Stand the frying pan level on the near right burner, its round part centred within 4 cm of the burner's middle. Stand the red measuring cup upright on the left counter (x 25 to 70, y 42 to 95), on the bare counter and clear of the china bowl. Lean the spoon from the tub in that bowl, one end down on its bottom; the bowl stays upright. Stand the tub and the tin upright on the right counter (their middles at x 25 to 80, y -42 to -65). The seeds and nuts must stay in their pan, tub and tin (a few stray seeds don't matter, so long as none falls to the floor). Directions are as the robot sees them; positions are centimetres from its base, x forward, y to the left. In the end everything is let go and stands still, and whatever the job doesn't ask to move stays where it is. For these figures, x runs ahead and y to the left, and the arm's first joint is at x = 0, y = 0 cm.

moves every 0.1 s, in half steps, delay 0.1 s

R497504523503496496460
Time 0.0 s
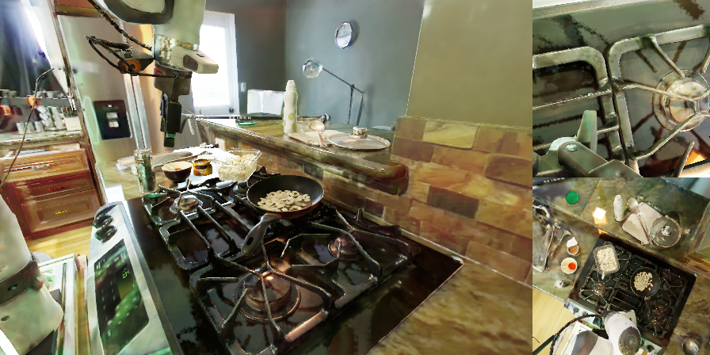C521 R443536404473596512460478589088e369446324

R494508547503492494460
R491514574505488488460
R487518592507486487460
R487518599507486487469
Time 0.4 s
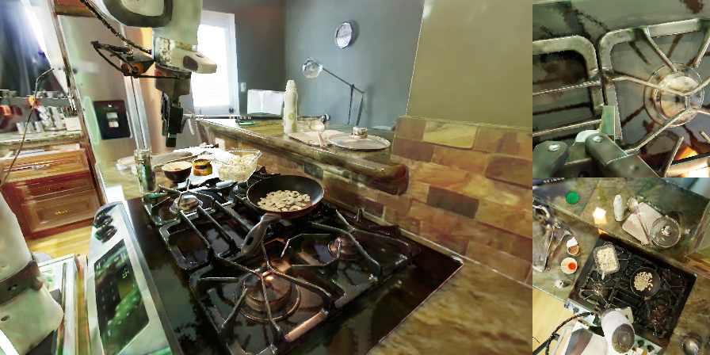C521 R442537411478597512454479586057e371446325

R489518603508488486478
R492514603509488488488
R494512607509488488500
R495506581505492493500
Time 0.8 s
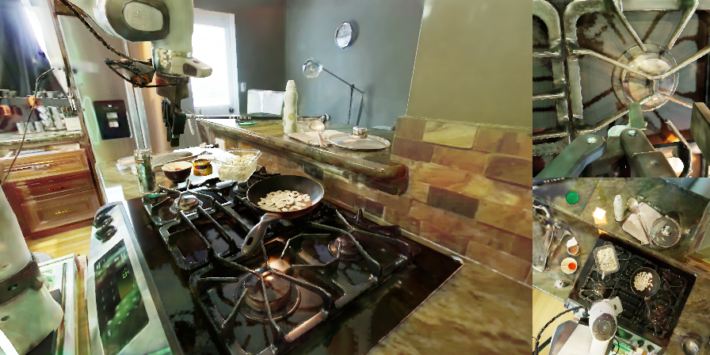C521 R440541425485598514445480581036e374445329

R496506583505492493500
R495508590507492492500
R495508601508490489500
R494506584505494493500
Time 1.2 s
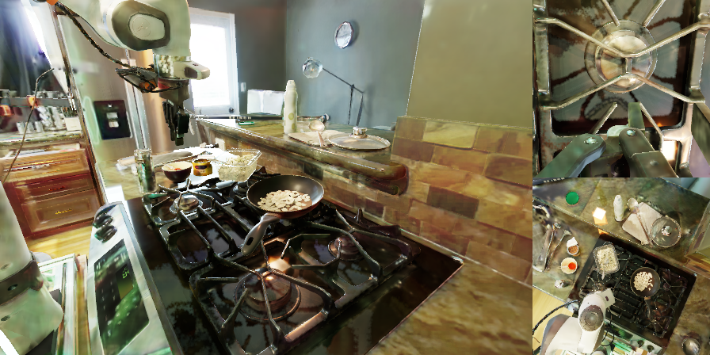C521 R439543436490598517439481577036e378444333

R495508585505492493500
R498510591506492490500
R499512599507488487500
R498508579503492489500
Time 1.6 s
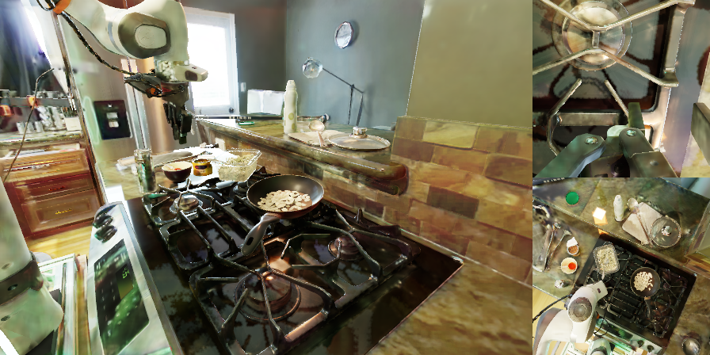C521 R438544448494598520434481573036e382443339

R498510582503492489500
R499510588505490488500
R497510600506488485500
R498508582506492490500
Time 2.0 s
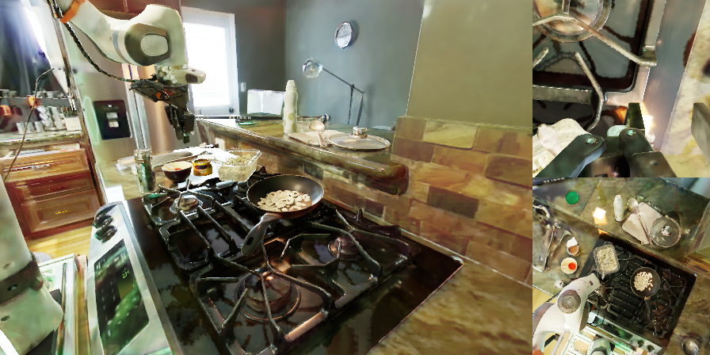C521 R436546459499598522428484568036e386443345

R495512585506492490500
R497514589505490488500
R497516600507488487500
R496514583506492490500
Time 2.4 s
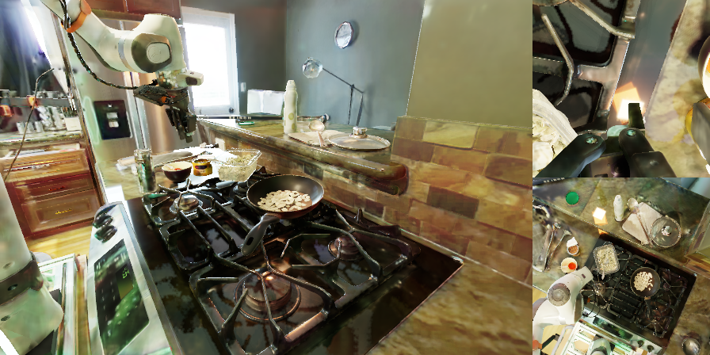C521 R435548470504597525423487563036e390444351

R495518585506492490500
R494522588506490490500
R491524599507488487500
R490520581507492492500
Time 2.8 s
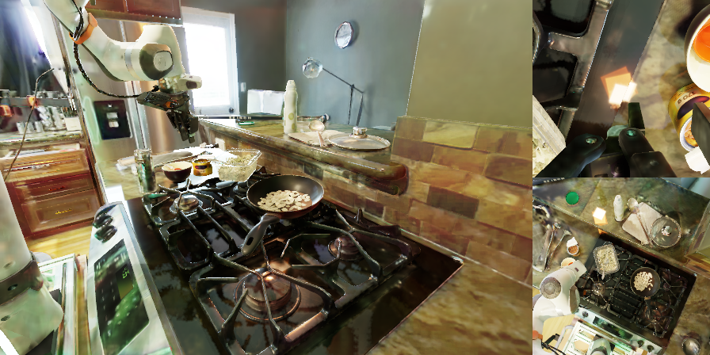C521 R434552481508596527419490557036e395446358

R490524584507492492500
R492528587508490489500
R490532597508488486500
R489526579507492492500
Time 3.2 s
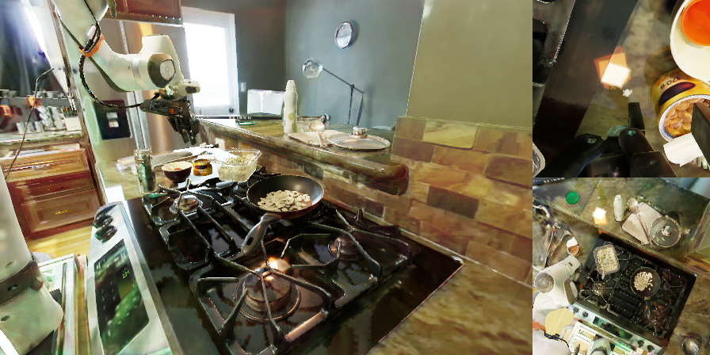C521 R432556491512594531415494552036e400449366

R490528577507492492500
R496526571507494492500
R497524568507494492500
R497524564505494493500
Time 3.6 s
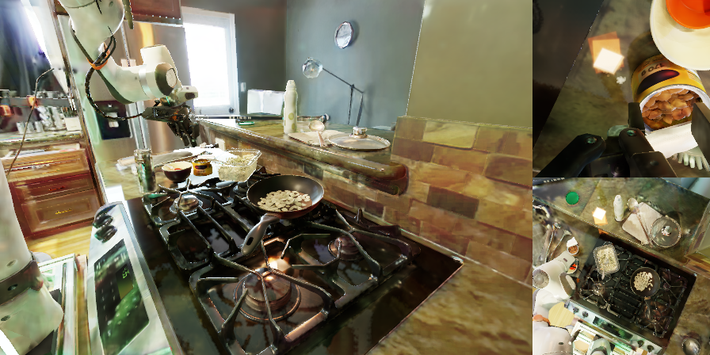C521 R429561500515593534412496547036e404452373

R499520556505496493500
R502512545504498495500
R503508537504498495500
R505504534504498495500
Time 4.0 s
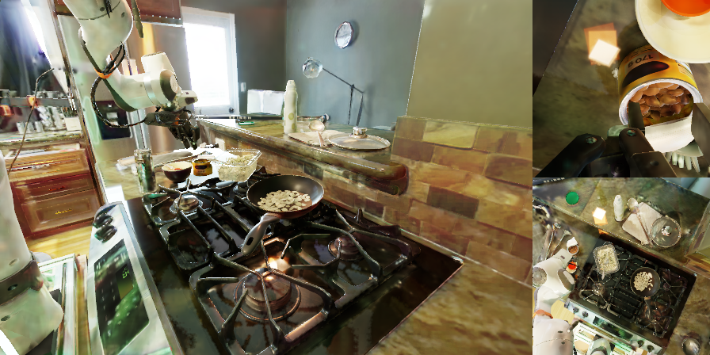C521 R428564505515592535411498545036e406455378

R504504532504500495500
R503504530504500495500
R502506531504500495500
R502506531504498495500
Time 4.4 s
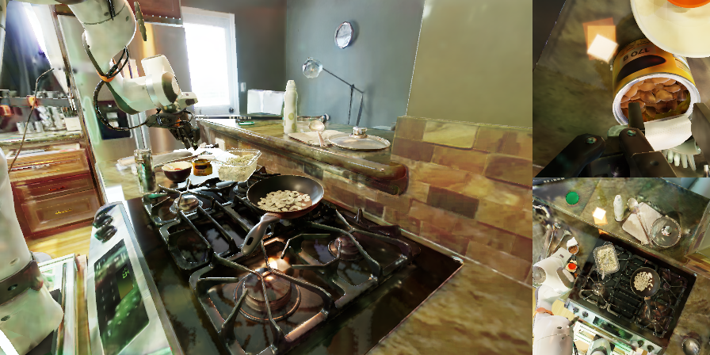C521 R428565508517592537410499543036e407456380

R504504528
R506502522
R507498517
R508496514
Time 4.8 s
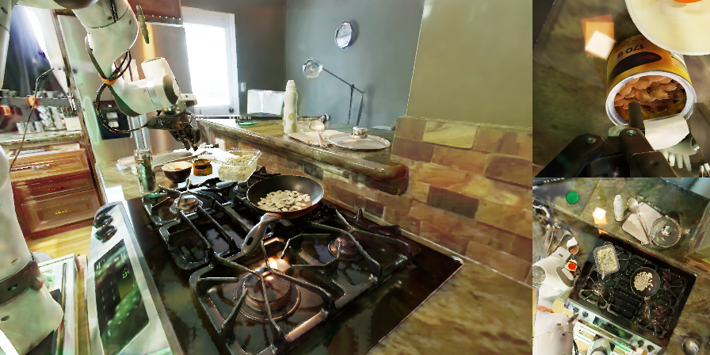C521 R427567510517591537409500542036e407457381

R507494512
R505494513
R504496511
R502498508
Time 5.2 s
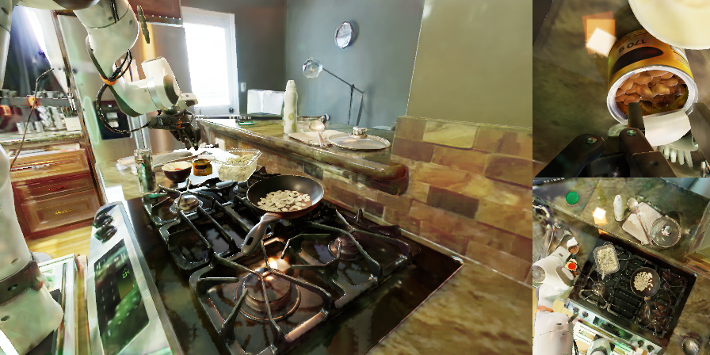C521 R428566511518591538409500543036e407458382

R502500503
hold
hold
hold
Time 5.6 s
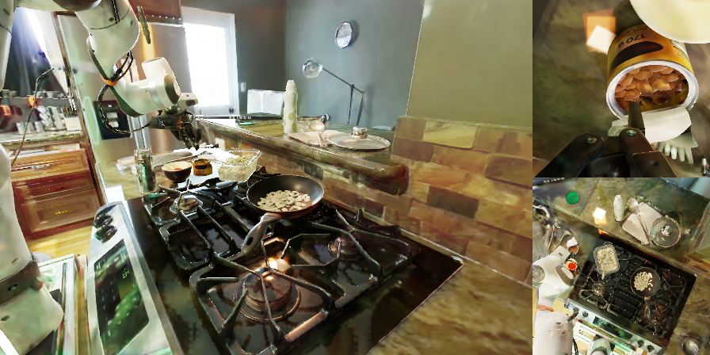C521 R428566511518591538410500543036e407458382

hold
R515512506500500500488
R529522511500500500488
R550538520500500500490
R566550527
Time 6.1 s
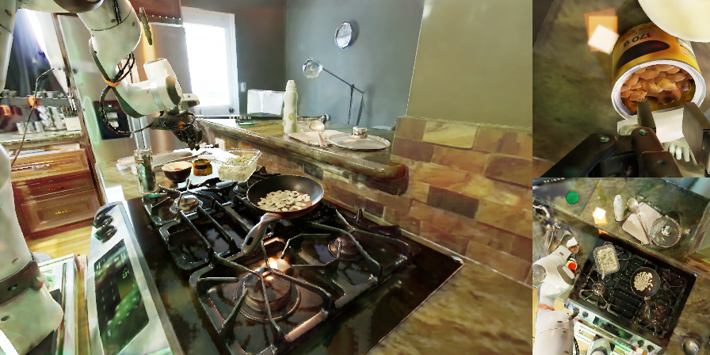C521 R431568512519591538410500544024e409460384

R556544526
R547542526
R538538522
R527534519
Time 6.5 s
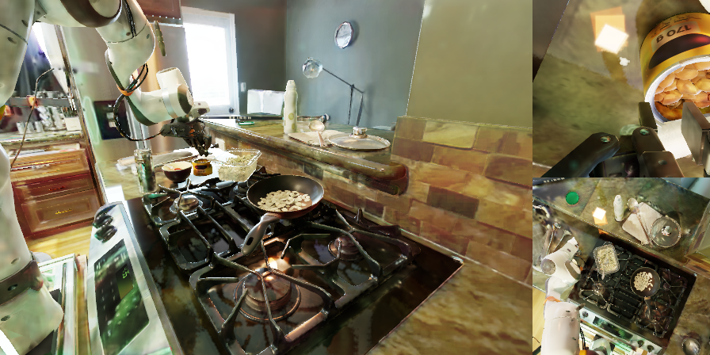C521 R439575515519591538411500545024e412464388

R520532516500494500500
R514530513499494498500
R511530512499494498500
R508528509
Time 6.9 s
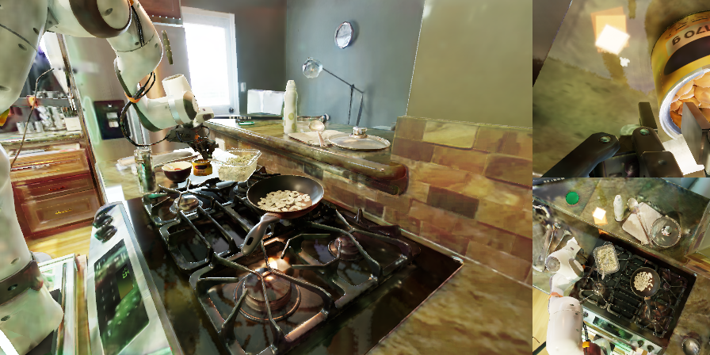C521 R441580516519591538411500545024e414468391

R506528510
R502518508
R502510508
R503502505
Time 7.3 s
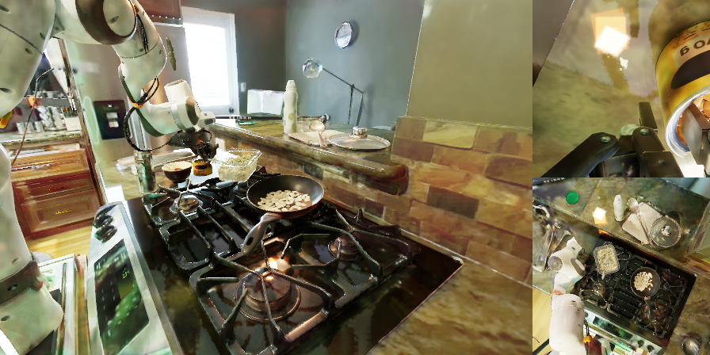C521 R441584517518591538410500544024e415470393

R504496503
R504496503500498500476
R503496501500498500476
R502498499500498500479
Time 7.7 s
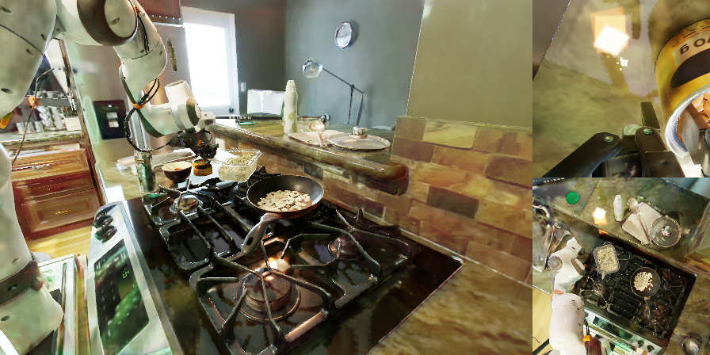C521 R442584518518591538410500544012e415470393

R502500499500498500488
R501500497500498500495
R501500497500498500495
R501500497500498500495
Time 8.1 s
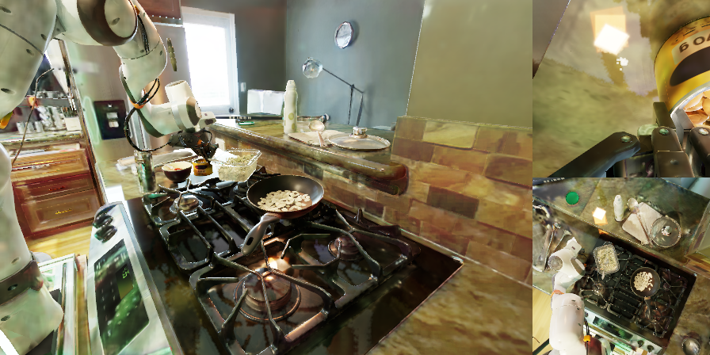C521 R442583518519591538410500544005e415470393

hold
hold
hold
hold
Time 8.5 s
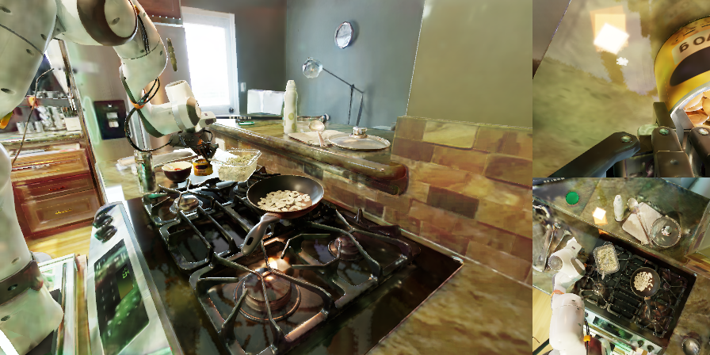C521 R442583518518591538410500543005e415470393

R499478498
R500454500
R503424498
R504396495
R512372480
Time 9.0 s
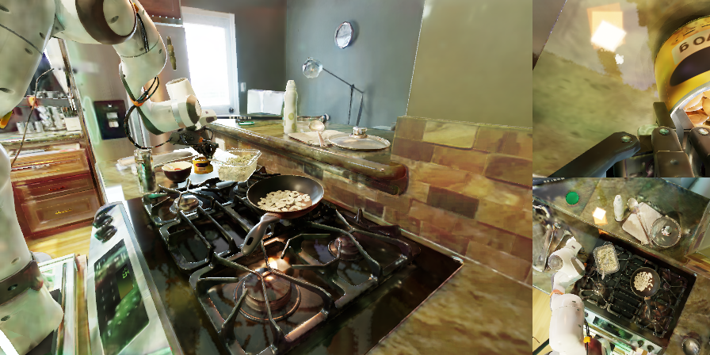C521 R443578519517590540410499543005e415468391

R515358466
R525350447
R531350432495502498495
R542366408493500499495
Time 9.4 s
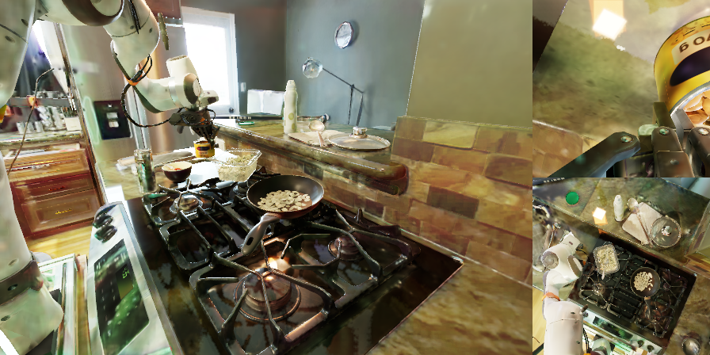C521 R447558517518590541410498543005e413461383

R552382388493500499495
R542418396493500499495
R528450411495500498495
R510474432
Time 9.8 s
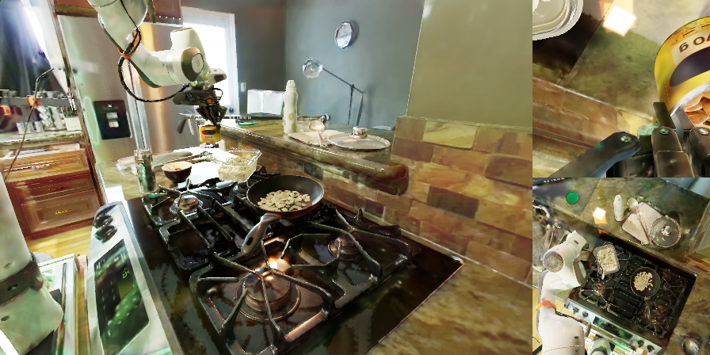C521 R457543505518590540410499543005e410454373

R497486449
R495486462
R498482467
R500480468
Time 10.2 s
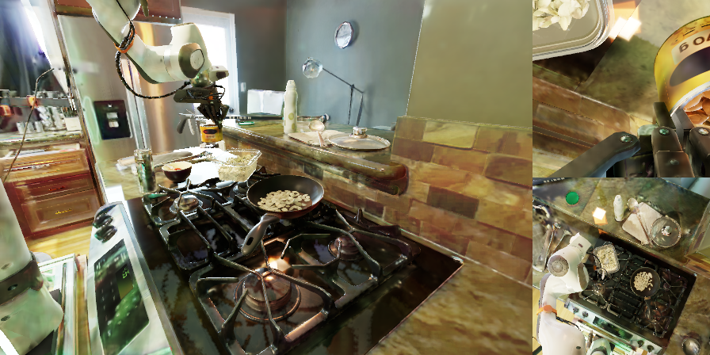C521 R458543501518590539410499543005e408452369

R501480469
R501480469
R497482474
R493482479
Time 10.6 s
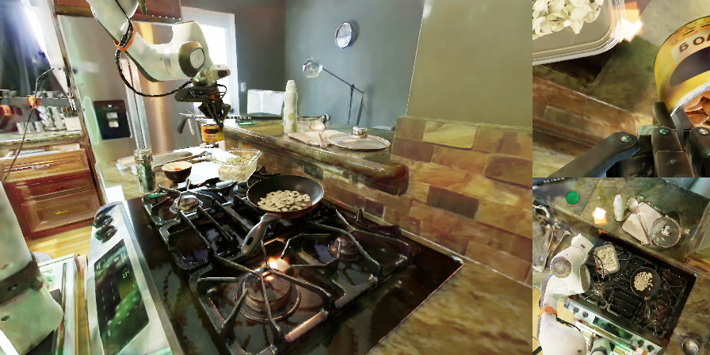C521 R460542498518590539410499543005e408451368

R490484483
R489484485
R489486485
R489486485
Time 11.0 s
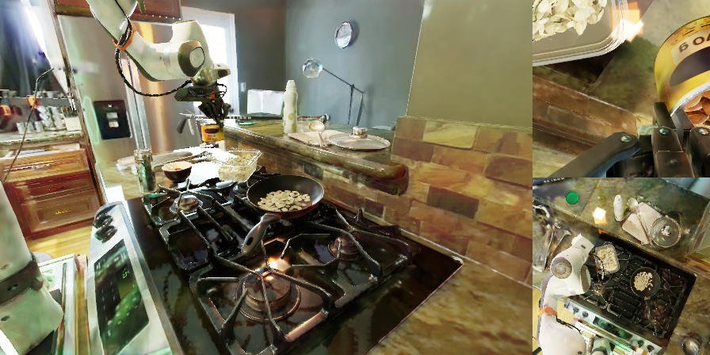C521 R460542498518590539409499542005e407450367

R492488486
R495490487
R498496492
hold
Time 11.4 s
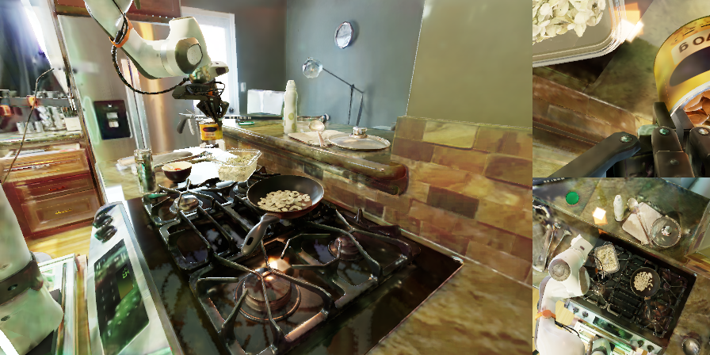C521 R459540496518590539409500543005e406450366

hold
R501504502
R502502503
R500502504
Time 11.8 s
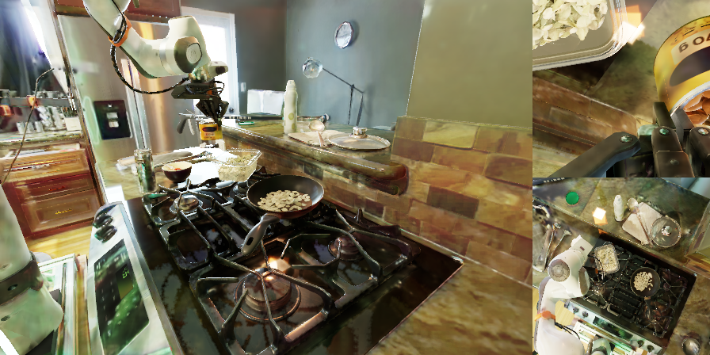C521 R459540496518591538410500543005e406449365

R500500504
R500500504
R500500504
R500500504
R500500504
R500500504
R500500504
R500500504
R500500504
R500500504
R500500504
R522502490500504500495
R541504475500508500495
R563506458500512500495
R578508443500516500495
R583510435499516498495
R557508447499510498495
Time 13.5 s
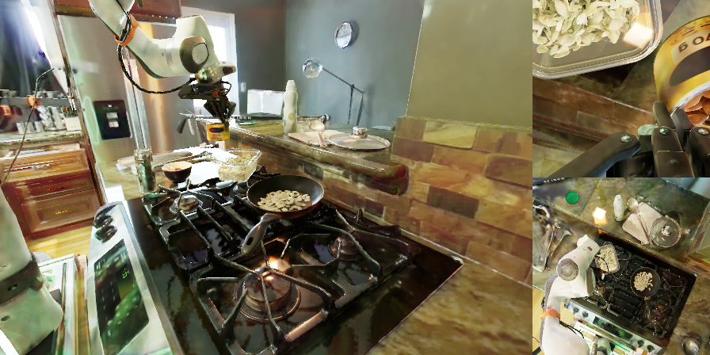C521 R470541490520591537413499550005e407449365

R554506445499508498495
R554504440501508497495
R564504430501510497495
R553502438500508496495
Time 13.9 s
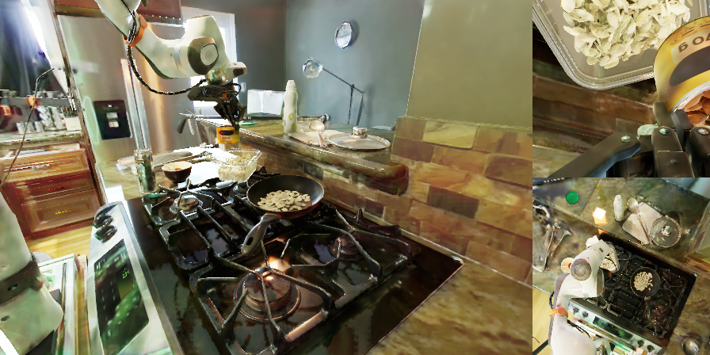C521 R479543484521591535417498556005e409449364

R554498433502508495495
R553498431502510495495
R560498423502510495495
R547496432502508495495
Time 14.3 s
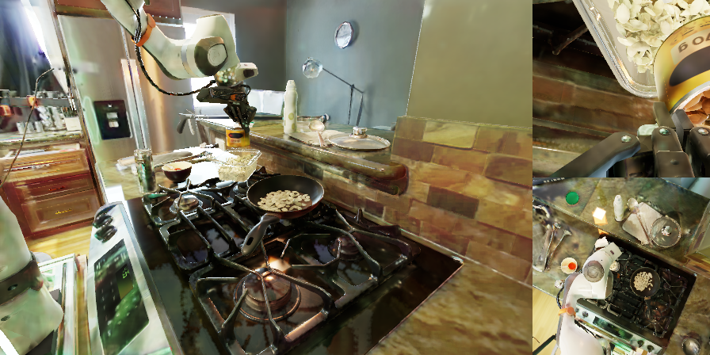C521 R488543476523592533421498561005e410449362

R548496430502508495495
R550496426502510495495
R555496419503512494495
R544496432503508494495
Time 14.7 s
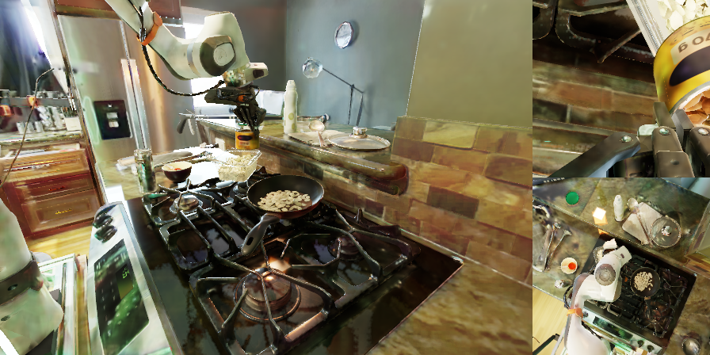C521 R497544467525592531425498567005e410449360

R544496427501508493495
R544498423501510493495
R549496415502512495495
R539496427502510495495
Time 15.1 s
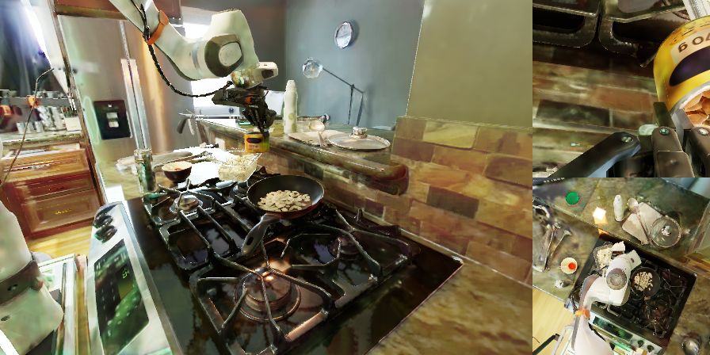C521 R505545458528592529430499572005e410448358

R539496423502510495495
R540496420502510495495
R545496413502512495495
R536494425501508493495
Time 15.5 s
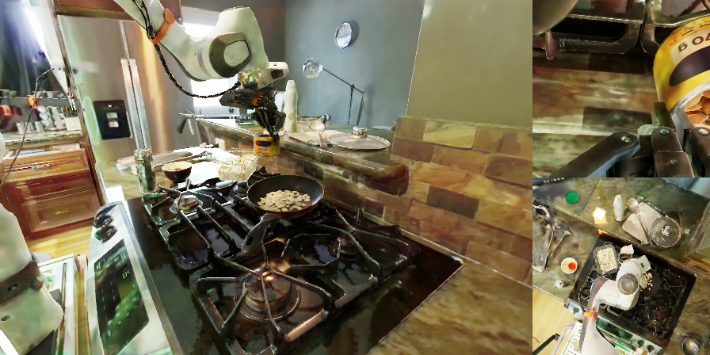C521 R512545448529592526436499577005e411448356

R535494423501508493495
R537496422502510495495
R541496413502512495495
R534496426502510495495
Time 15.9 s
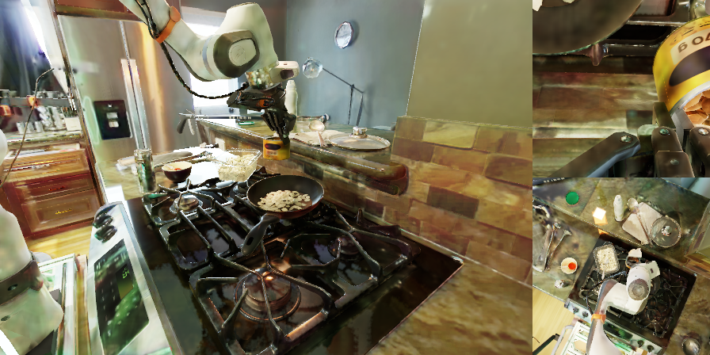C521 R519545438531592524442499581005e411448355

R535496423501510493495
R537496422502510495495
R542496415502512495495
R532494427502508495495
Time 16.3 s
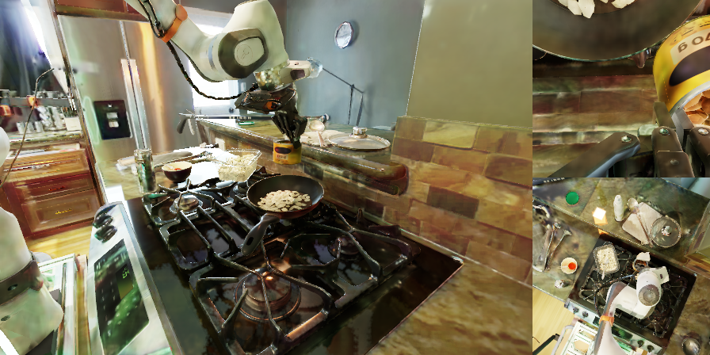C521 R526546428533592522448499585005e412448353

R536494425501510493495
R538496424501510493495
R543498416501512493495
R534498430502510495495
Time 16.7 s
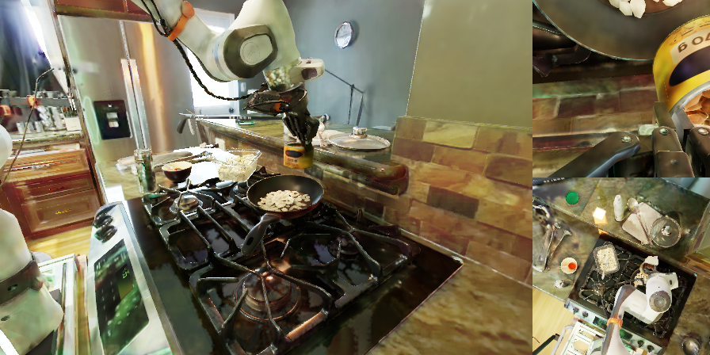C521 R533545417535592519454499589005e413448351

R538500428502510495495
R542500428502510495495
R549502420500512496495
R543502434500508496495
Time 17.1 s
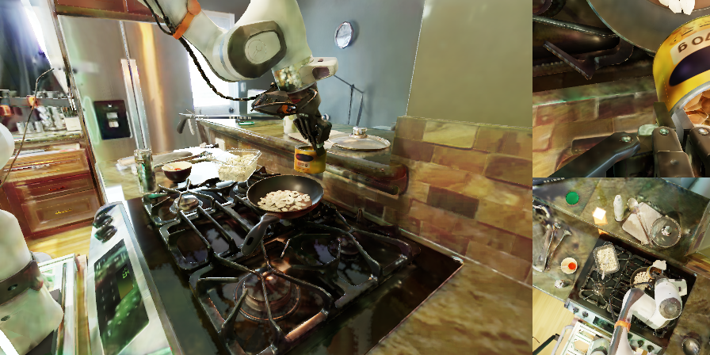C521 R538545407537592516461499592005e414448350

R548502434500510496495
R554502433500510496495
R562502426500512496495
R553502438500510496495
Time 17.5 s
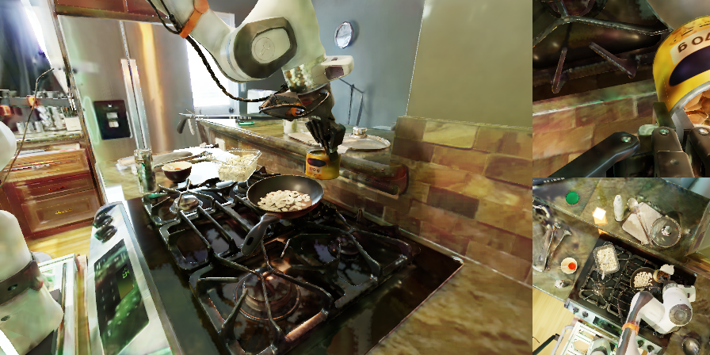C521 R544546396538591514468499595005e416448349

R554504437500510496495
R555504435500510496495
R562504426500512496495
R553504438500510496495
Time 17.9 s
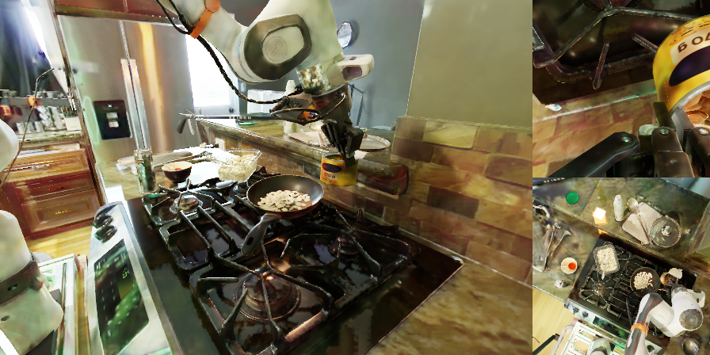C521 R551546387539591511474499597005e419449348

R553506436498510497495
R556508432499512498495
R561510425499514498495
R552510437499512498495
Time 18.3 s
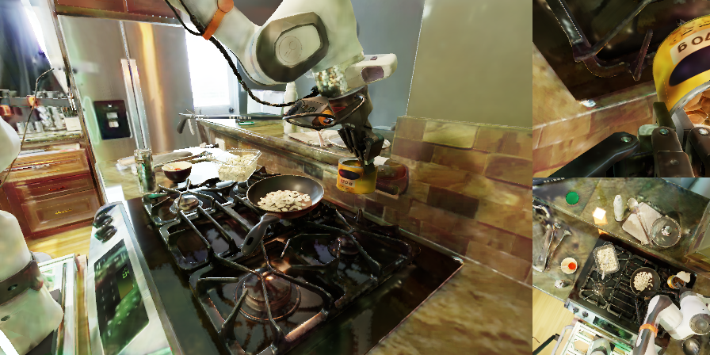C521 R558547377541591508481500598005e423451348

R552514434499512498495
R552518434499512498495
R559520426499514498495
R550516438499512498495
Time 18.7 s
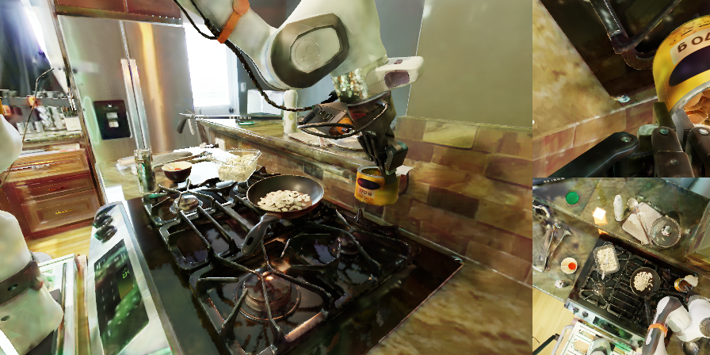C521 R565549367541591505488500599005e428454347

R552520437499514498495
R554524433499514498495
R559528426499516498495
R550524438499514498495
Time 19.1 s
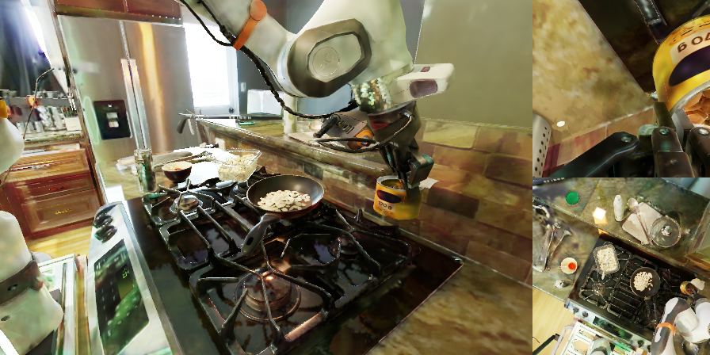C521 R571553358541591502495500600005e433457347

R552528437499516498495
R553530436499516498495
R558534428499518498495
R551528439499516498495
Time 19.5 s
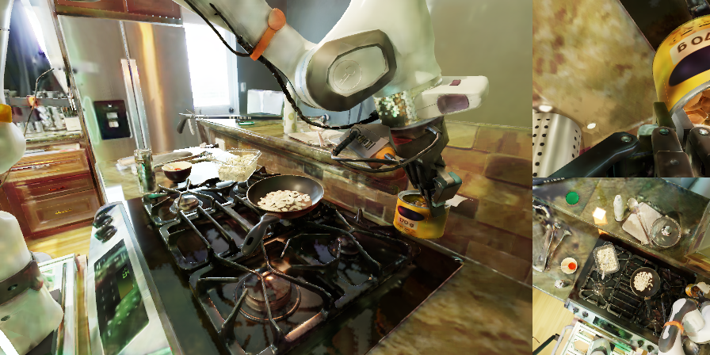C521 R577557348541591499502500600005e439461346

R552532437499516498495
R553534436499516498495
R558538428499518498495
R549530440499516498495
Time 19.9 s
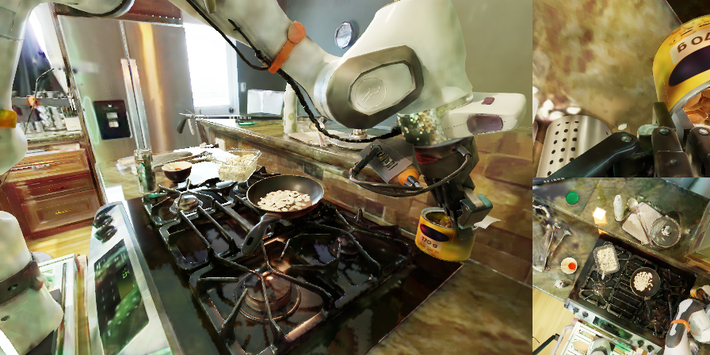C521 R583562340541591497509500600005e445466345

R546542442499514498495
R542550449499514498495
R536544457499510498495
R532548466499508498495
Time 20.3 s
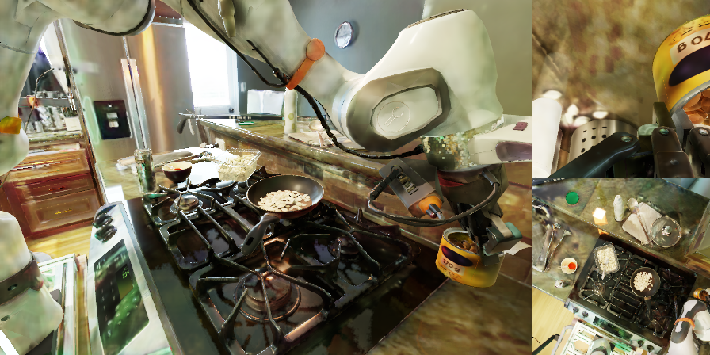C521 R588570333540591494515499599005e451472344

R526544476498506497495
R521542481498506497495
R519530485497504495495
R517524486497504495495
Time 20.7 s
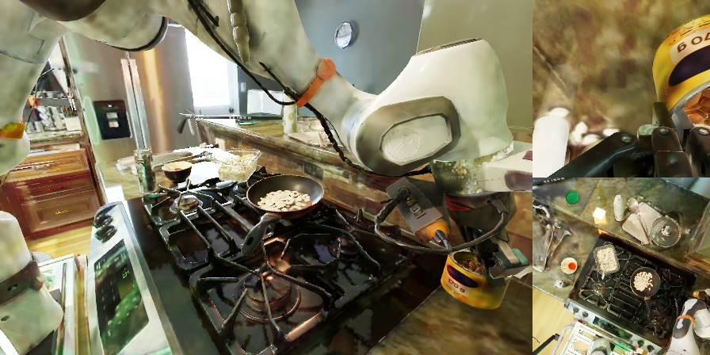C521 R589577331539592494517500599005e455477343

R517520486499504494495
R515516487499502494495
R513516486499502494495
R513516486497502495495
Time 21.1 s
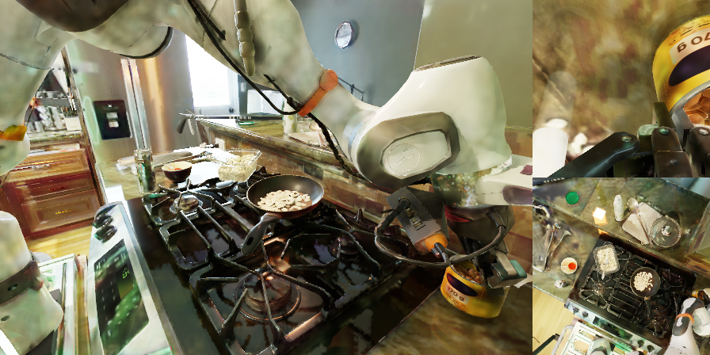C521 R590580331539592494517500598005e456479343

R512516489497502495495
R512514489499502494495
R512508489499502494495
R512502489499502494495
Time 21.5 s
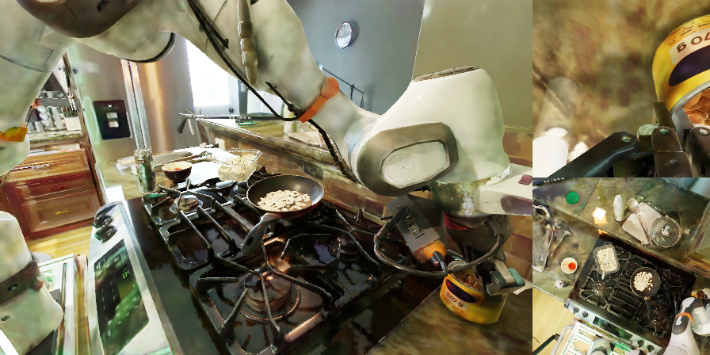C521 R590583330539592493518500598005e457480343

R512498489499502494495
R510498490499502494495
R510498490497502495495
R509498491
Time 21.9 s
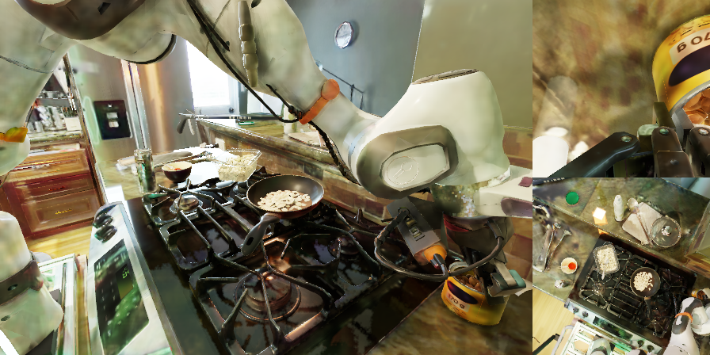C521 R591583330540591493518499598005e457480343

R505500493
R504498495
hold
hold
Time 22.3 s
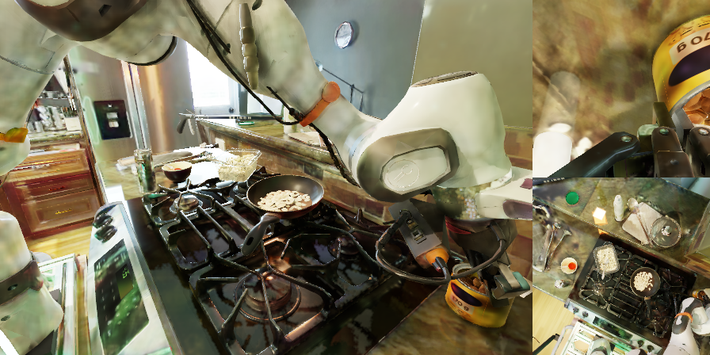C521 R592583329541591493519500598005e457481343

hold
hold
R498500501500498500520
R498502501500498500520
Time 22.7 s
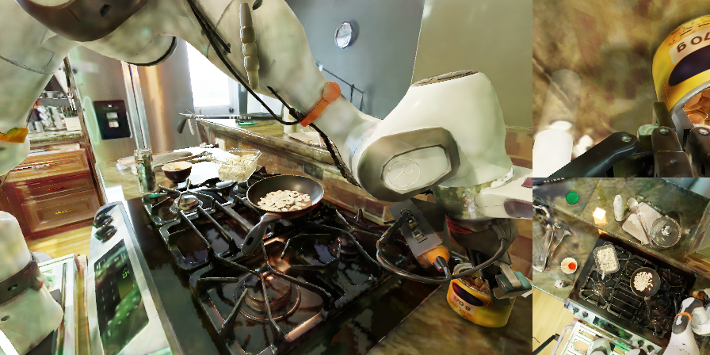C521 R592583329541591492519500598005e457481343

R497502499500498500519
R496502500500500500510
R496504500
R496504500
